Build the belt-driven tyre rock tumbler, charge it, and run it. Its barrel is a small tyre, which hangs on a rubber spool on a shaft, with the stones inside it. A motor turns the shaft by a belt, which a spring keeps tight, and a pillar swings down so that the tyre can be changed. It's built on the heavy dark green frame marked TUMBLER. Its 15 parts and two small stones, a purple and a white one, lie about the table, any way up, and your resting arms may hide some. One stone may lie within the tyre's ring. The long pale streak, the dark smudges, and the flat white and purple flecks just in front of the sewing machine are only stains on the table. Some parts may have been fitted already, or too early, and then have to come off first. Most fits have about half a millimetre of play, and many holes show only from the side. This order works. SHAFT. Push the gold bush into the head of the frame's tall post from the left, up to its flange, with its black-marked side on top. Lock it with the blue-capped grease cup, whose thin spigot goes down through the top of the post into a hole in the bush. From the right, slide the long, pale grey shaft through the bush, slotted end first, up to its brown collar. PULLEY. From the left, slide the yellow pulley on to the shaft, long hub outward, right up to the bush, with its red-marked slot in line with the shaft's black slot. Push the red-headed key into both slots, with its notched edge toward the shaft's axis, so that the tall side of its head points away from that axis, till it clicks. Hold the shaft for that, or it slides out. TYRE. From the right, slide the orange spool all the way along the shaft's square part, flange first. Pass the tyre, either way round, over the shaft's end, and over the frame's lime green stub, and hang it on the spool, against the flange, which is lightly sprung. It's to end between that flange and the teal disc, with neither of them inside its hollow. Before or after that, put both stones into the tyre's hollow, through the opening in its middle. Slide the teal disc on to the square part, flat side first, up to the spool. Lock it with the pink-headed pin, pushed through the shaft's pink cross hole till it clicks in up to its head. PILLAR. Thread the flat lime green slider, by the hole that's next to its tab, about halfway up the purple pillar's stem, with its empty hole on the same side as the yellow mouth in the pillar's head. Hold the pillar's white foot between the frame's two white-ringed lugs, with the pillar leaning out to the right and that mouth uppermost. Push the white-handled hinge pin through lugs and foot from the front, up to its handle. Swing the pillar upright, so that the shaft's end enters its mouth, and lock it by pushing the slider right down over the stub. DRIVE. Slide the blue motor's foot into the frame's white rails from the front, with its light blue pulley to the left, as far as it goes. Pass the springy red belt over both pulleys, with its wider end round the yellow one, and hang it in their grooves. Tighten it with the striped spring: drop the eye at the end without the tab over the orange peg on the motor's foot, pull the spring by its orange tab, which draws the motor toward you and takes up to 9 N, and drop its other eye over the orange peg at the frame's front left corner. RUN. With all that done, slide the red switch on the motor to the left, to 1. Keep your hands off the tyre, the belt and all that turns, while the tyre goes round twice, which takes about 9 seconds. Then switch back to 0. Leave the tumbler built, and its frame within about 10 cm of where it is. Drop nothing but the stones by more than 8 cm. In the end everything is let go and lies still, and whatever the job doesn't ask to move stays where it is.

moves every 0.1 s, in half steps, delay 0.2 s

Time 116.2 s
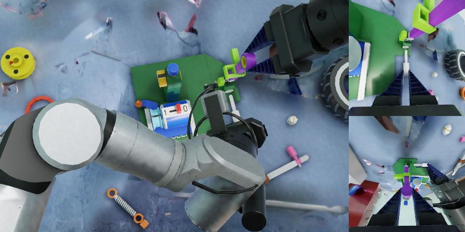C574 R540681327450587502520513403030e599608268 L541711308521577561590460519015e469623278

R498508495
R501506494
R501504492
R501502492
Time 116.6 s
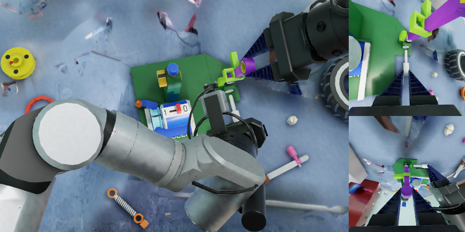C574 R540682325450586504520515403030e602608265 L540711308521577561590460519015e469623278

R501502494497500501490
R501504503494500499490
R499504506490498498490e475500522
R498504506490498498490
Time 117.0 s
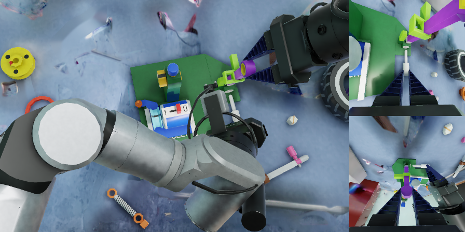C574 R540682325449586502519514403030e601608266 L540711308521577561590460520015e469623278

R499504506493500497490
R499504506493500497490
R499502506492498499490
R499502506492498499490
